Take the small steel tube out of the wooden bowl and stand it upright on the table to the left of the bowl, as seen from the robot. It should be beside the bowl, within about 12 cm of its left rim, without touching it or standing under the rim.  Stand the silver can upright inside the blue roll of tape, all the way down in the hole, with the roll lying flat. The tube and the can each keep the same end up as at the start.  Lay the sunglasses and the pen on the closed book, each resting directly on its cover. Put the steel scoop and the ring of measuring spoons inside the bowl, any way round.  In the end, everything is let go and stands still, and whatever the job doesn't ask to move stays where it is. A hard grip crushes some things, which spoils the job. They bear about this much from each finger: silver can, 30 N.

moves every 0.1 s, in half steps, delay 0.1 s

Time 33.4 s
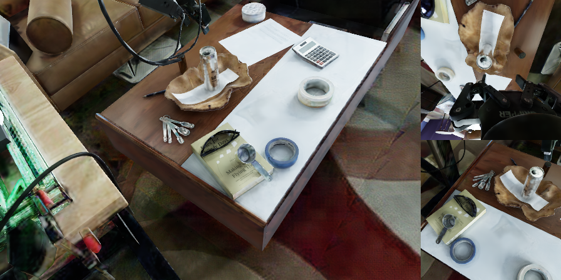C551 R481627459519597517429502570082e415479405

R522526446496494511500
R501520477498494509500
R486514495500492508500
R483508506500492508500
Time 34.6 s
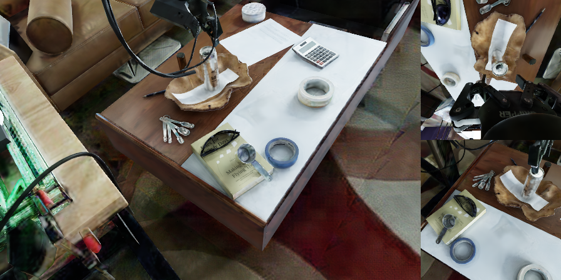C551 R484631452515598516427500568082e422480401

R497498503
hold
hold
hold
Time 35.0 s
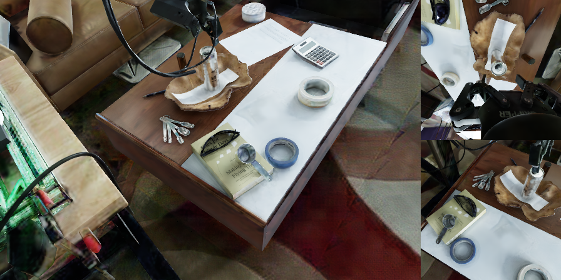C551 R484631452514598516427500568082e422480401

hold
R500514498
R500530498
R500558498
R500584500
R505590503
R512586506
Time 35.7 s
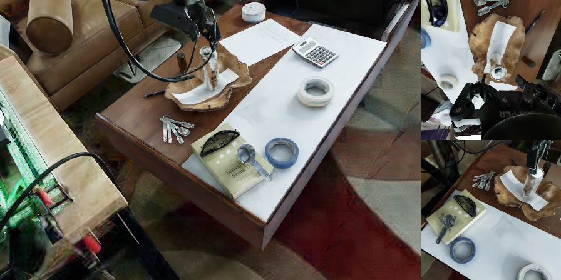C551 R482638451512598515427499568082e423484402

R516570509
R519556510503502493500
R519538510503502493500
R517524510503502493500
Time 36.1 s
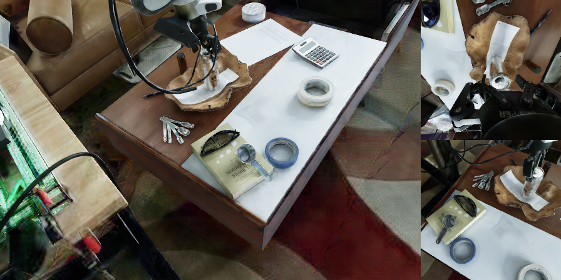C551 R482646451512598514427499568082e424491403

R516516509503502493500
R514512505503502493500
R513512503503502495500
R511514502503502495500
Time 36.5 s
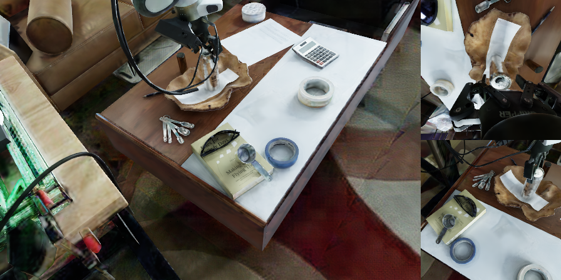C551 R483646452512598514427499568082e425493403

R511512502503502495471
R507510503501502496471
R503506503501502498474
R501502504502502500485
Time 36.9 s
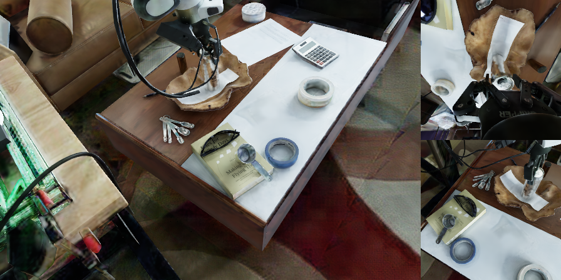C551 R484648452514598515427500568057e425494403

R499498502500502500495
hold
hold
hold
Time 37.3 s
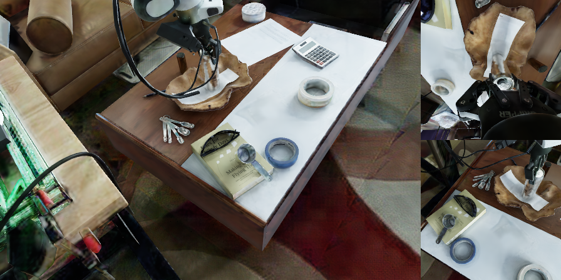C551 R484648452515598516427500569053e425495403

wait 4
R498486499
R498472499
R500444498
R499416496
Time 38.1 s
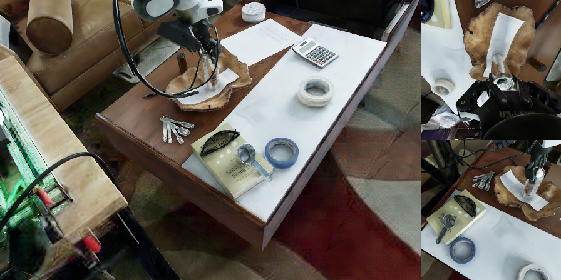C551 R484647453515598516427500569053e425493403

R499396486
R496386474
R493402463497500505500
R494420456497498505500
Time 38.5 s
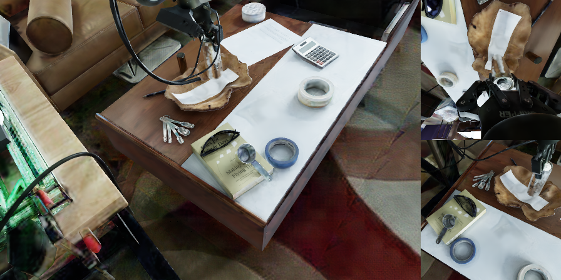C551 R487634454517597517428501569053e423485402

R489450460496498507500
R484470465496498507500
R485482473496498507500
R485486479497496505500
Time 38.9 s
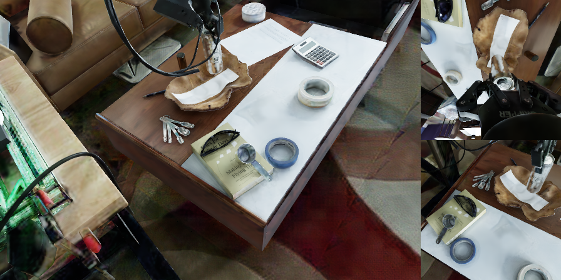C551 R487629451517597516428501570053e422479400

R488488482497496505500
R490486482
R491486486
R495486489
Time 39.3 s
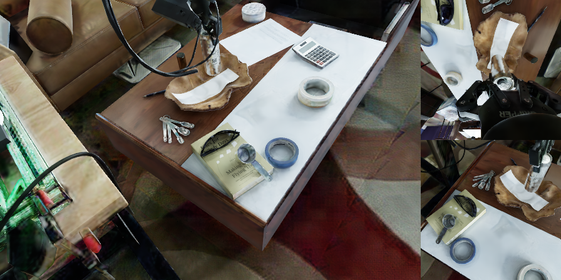C551 R486629450515598515428500569053e422478399

R499492494
R500496498
hold
R499504502
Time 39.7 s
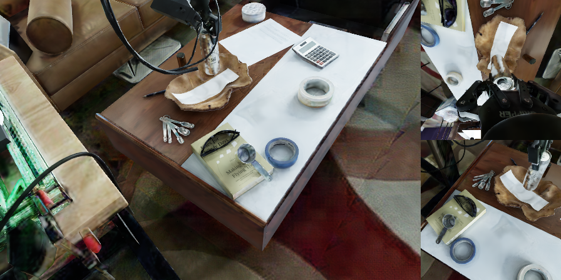C551 R486627449514598515427500568053e423476398

R499506502
R501504504
R501504504
R501504504
R501504504
R501504504
R501504504
R503504503
R503504503
R505504503
R505504503
R513504487500504500500
R524506472500506500500
R547506438501512498500
R565506407501518498500
R583506378501522498500
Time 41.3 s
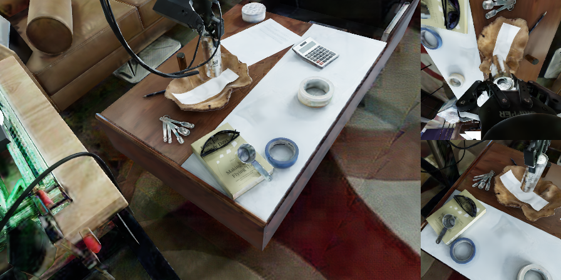C551 R490628442514598514430500571053e426476395

R590506358502524500500
R593506351502526500500
R593504351501526498500
R590504356501526498500
